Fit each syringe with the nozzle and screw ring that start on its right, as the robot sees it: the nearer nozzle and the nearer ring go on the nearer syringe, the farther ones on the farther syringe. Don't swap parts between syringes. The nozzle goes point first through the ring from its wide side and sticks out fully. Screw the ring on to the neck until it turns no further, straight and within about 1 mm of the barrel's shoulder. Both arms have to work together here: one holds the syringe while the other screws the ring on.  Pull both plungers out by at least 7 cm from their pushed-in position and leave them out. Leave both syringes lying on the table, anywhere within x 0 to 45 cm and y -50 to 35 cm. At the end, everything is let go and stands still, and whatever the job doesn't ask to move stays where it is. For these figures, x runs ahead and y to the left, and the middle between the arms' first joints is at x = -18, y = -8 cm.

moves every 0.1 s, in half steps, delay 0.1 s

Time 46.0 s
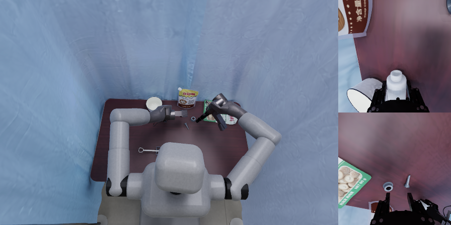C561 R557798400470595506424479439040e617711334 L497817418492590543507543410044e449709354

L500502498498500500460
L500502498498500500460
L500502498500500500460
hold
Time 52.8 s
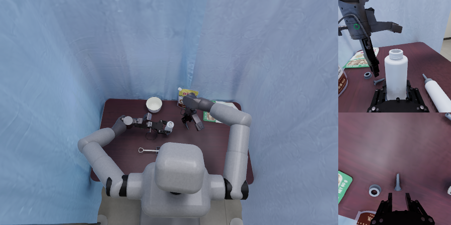C561 R538807401500600500410500456030e584703350 L509793382598514489488507401043e408737332

hold
hold
hold
R500514496500498500488
R502528494500494500488
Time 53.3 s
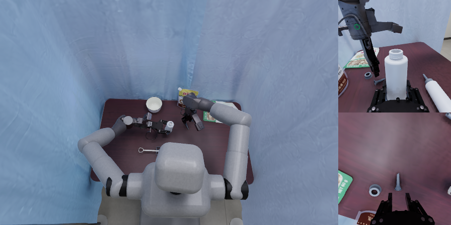C561 R538807401500600500410500456028e584704350 L509793382598514489488507401043e408737333

R503546490498492500492
R501554490498494500500
R500550492
R498542494
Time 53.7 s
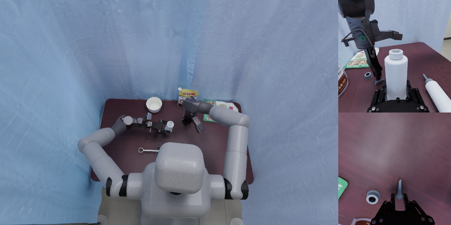C561 R539816400500600500412500452018e584708351 L509793382598514489488507401043e408737333

R500530496
R500522496
R500512498500500500482
R500504498500500500482
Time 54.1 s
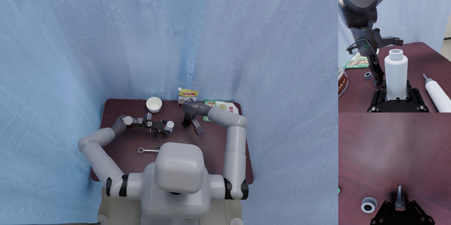C561 R538821400500600500412500452014e583712351 L509793382598514489488507401043e408737333

R502502500500500500492
R502502498500500500492
R502502498500500500492
hold
hold
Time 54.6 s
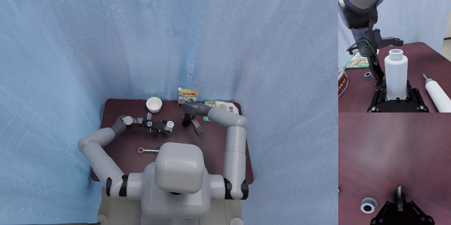C561 R538821400500600500412500452008e583712351 L509793382598514489488507401043e408737333

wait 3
R500484500
R498468498
R490442499493514514493
R482424495488528529493
R478420495482542541493
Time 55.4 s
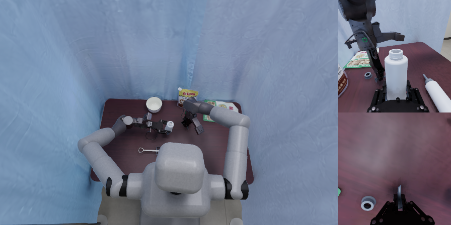C561 R537814397493600496410492458008e586709350 L509793382598514489488507401043e408737333

R473426489477550549493
R475430487473552550493
R477432487473550550493
R477434485466548546493
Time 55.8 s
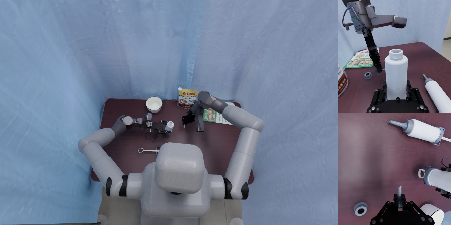C561 R531801394461591487409460491008e598706346 L509793382598514489488507401043e408737333

R481436481458546544493
R481438479452542543493
R483440479448538543493
R485442479446534541493e533532482
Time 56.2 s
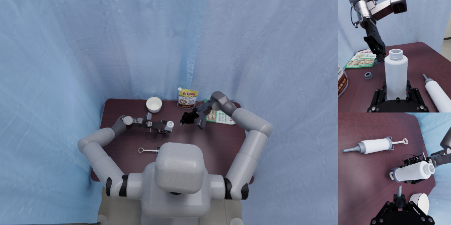C561 R524785389424562481436435541008e607706341 L509793382598514489488507401043e408737333

R487446481446534541493e541542476
R479446479442530545493
R477450477440522545493
R479460479440516543493e515568483
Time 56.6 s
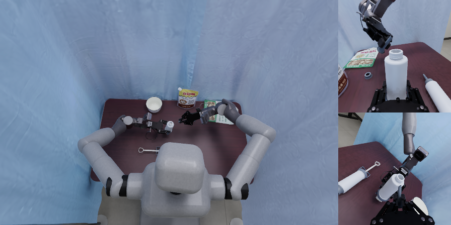C561 R520772385405526482470445578008e612713338 L509793382598514489488507401043e408737333

R479464479440512545493e517586477
R477460483442512547493
R473466483444510543493
R465478486460506530493
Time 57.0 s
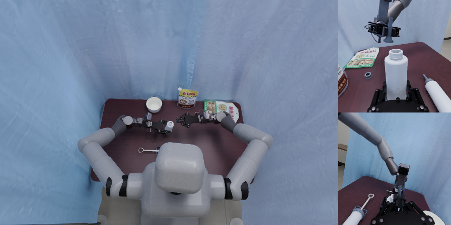C561 R516764382401492486489472595008e614725335 L509793382598514489488507401043e408737333

R459492488475504519493e493548488
R464496496491502511493e492538492
R474500497
R486498503
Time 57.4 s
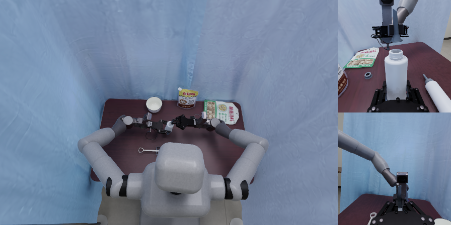C561 R509762380404474493495491599008e613734333 L509793382598514489488507401043e408737333

R494496504
R498498504
R498498504
R500498504
R500498504
hold
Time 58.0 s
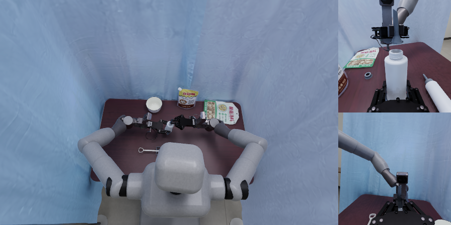C561 R508762380404474493495491599008e612735333 L509793382598514489488507401043e408737333

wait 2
R500502500
R498504500
R498512500502500500493
R498516500504500500493
R498518500
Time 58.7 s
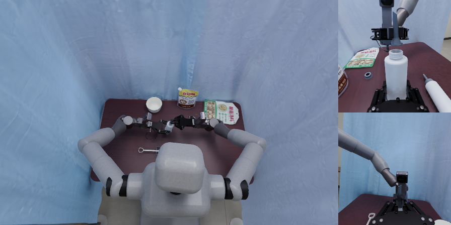C561 R508763380404474493495489599008e611736334 L509793382598514489488507401043e408737333

R496516500e497524490
R498512500e501524488
R500508502
R502506500
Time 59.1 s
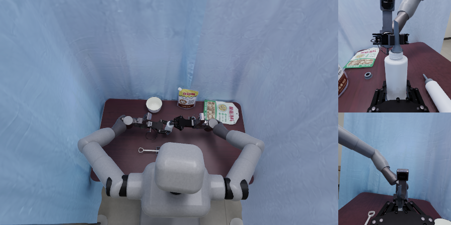C561 R507766380404474492495489599008e610739333 L509793382598514489488507401043e408737333

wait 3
R502498500
R502494500
R502496502
hold
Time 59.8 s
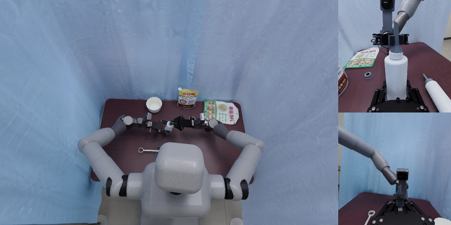C561 R507766380404474492495489599008e611739332 L509793382598514489488507401043e408737333

R500502502
R500504502e502514492
Re502514492
hold
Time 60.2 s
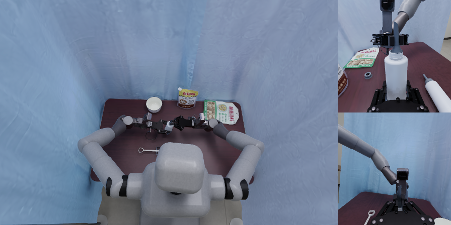C561 R507766380404474492495488599008e611740332 L509793382598514489488507401043e408737333

hold
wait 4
R500500502502500500521
R500500502502500500521
R500500500500500500516
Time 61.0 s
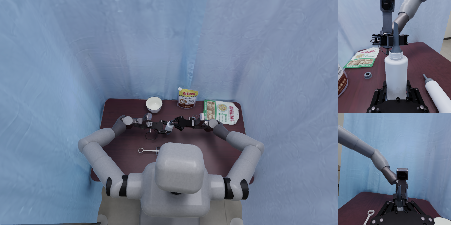C561 R507766380404474493495488599018e611741331 L509793382598514489488507401043e408737333

R498498498
R498498498
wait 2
R508498500
R518496501
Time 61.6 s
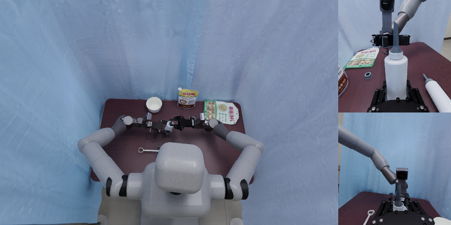C561 R508766380404474492495488599027e611741331 L509793382598514489488507401043e408737333

R536500508512500491518
R547504513523500485518
R547512523547498471511
R540524528562496461500e516466501
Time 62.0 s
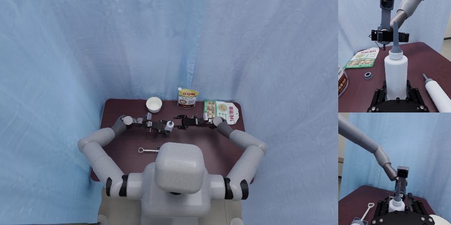C561 R513766381403480489493481598043e613739331 L509793382598514489488507401043e408737333

R534522536568496456500e518466499
R534518538570498458500
R534518534570492458500
R534520532568486458500
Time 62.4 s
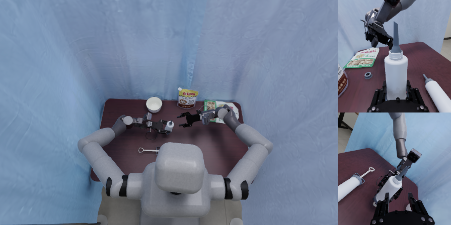C561 R521775386404523485474439574044e616731331 L509793382598514489488507401043e408737333

R534526536564478458500e498488506
R534532536560472459500e489498511
R530536538556468459500
R532540536554466455500
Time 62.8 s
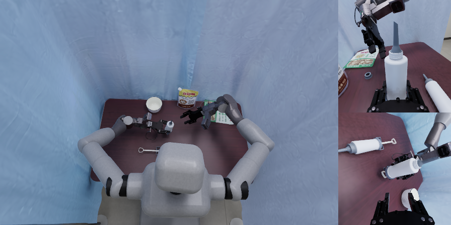C561 R528783393420559487441427534044e616727333 L509793382598514489488507401043e408737333

R532538540552462455500
R532538538548456457500
R534538542538448458500
R548542541531442452500
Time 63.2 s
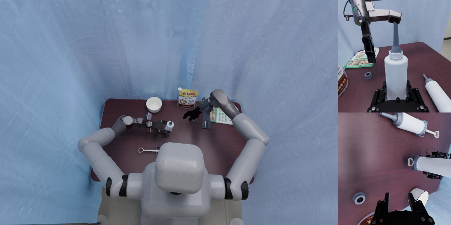C561 R535793400445583493418444489044e609723338 L509793382598514489488507401043e408737333

R569546552531430440500e389396560
R577548558530420434500e373422555
R573544558529422436500e376444543
R569540554525426439500e388464532
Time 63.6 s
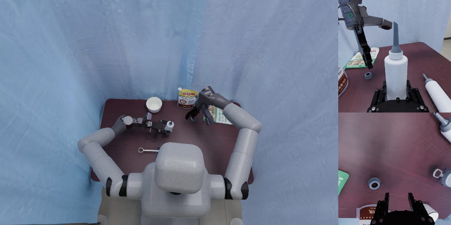C561 R541800406468595493416469456044e597710347 L509793382598514489488507401043e408737333

R550526537516448457500e425482518
R523512521509474477500
R515504511505492490500
R504500504
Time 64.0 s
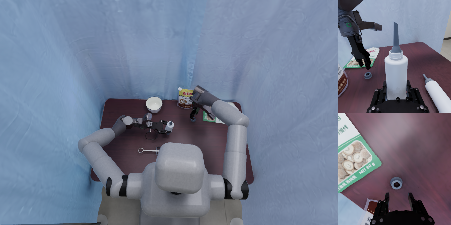C561 R550806413500600500434499425044e582706351 L509793382598514489488507401043e408737333

hold
hold
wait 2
R502512500
R502526500
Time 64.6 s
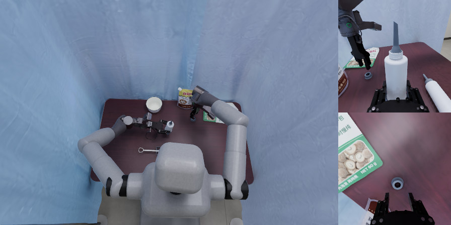C561 R551807414501600500434501425044e581706351 L509793382598514489488507401043e408737333

R500540500
R498546500498500502500
R498544498
R504540498
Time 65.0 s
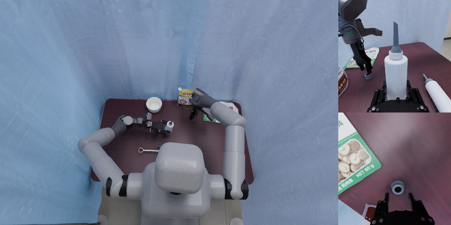C561 R550814414499600500434500425044e580711351 L509793382598514489488507401043e408737333

R502528500e502528500
R502520500e504524498
R498510498500500502460
R502504500500500500460
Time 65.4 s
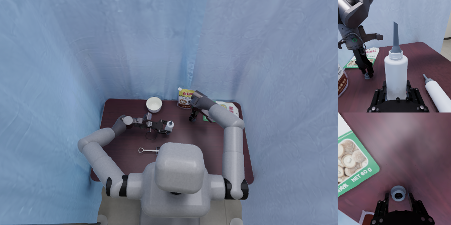C561 R550819414500600500435500424038e579715351 L509793382598514489488507401043e408737333

R502500500500500500468
R500500500500500500470
R500502500500500500470
R502500500500500500470
R502500500
R500500502
R500500500
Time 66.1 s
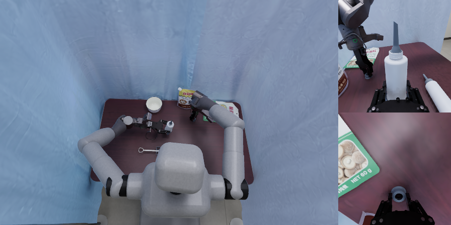C561 R551819414500600500434500424030e580715351 L509793382598514489488507401043e408737333

hold
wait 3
R500486500
R500472500
R487436491502480502490
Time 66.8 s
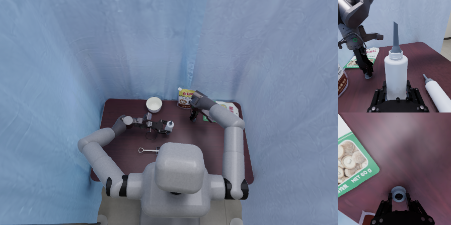C561 R551818413500600500435500424030e580713351 L509793382598514489488507401043e408737333

R473410481504462502490
R460392470506438502490
R452390461506422504490
R447390455508418502490
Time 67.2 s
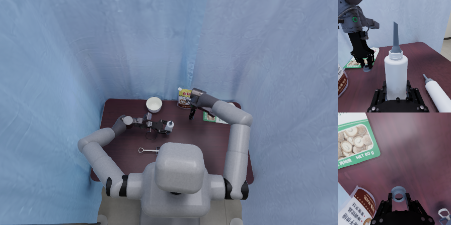C561 R544801408497600501464500407030e584699349 L509793382598514489488507401043e408737333

R450390457510420501490e518418471
R447390453510418501490e516424467
R441388453510418503490
R441388455512418501490
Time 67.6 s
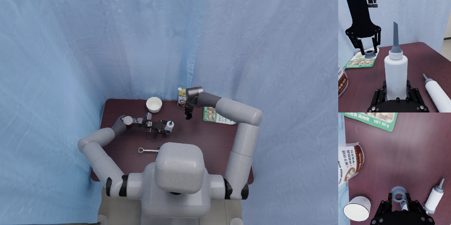C561 R533780398493600504524506403030e587682343 L509793382598514489488507401043e408737333

R444388457514418499490
R443404455512430499490e475422453
R439418453510442499490e465426454
R447446455508462498490
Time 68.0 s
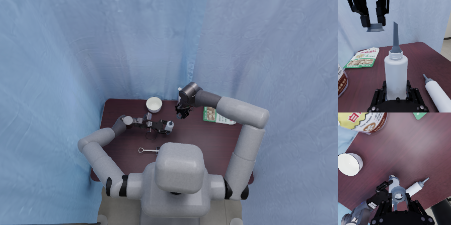C561 R520760388489599507570512430030e585669336 L509793382598514489488507401043e408737333

R448466457506478498490
R458486464502488500490e469472482
R471494476e471478484
R494500492
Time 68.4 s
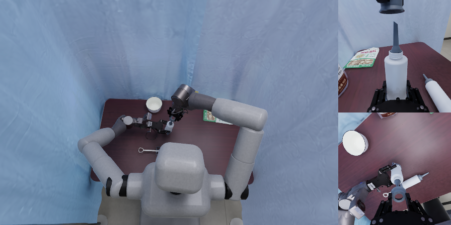C561 R511753380488599508580514442030e579662331 L509793382598514489488507401043e408737333

hold
hold
hold
R500504500500500498506
R500508500
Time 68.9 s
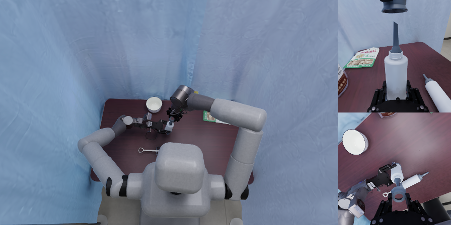C561 R510754380489599508580514442030e578661330 L509793382598514489488507401043e408737333

R498520502
R496530502
R496540502
R496546502
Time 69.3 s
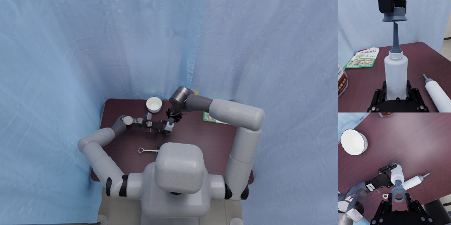C561 R509757380489599508580514442031e576662332 L509793382598514489488507401043e408737333

R498548500
R498544500
R498534500
R500526500
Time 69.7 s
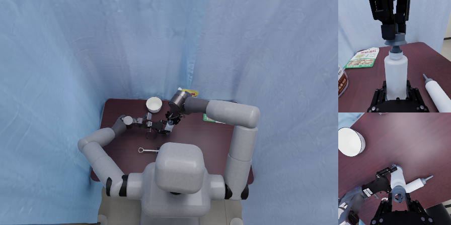C561 R509766380489599508580514442031e575665335 L509793382598514489488507401043e408737333

R500522502
R500520502
R498516500
R498510500e503514510
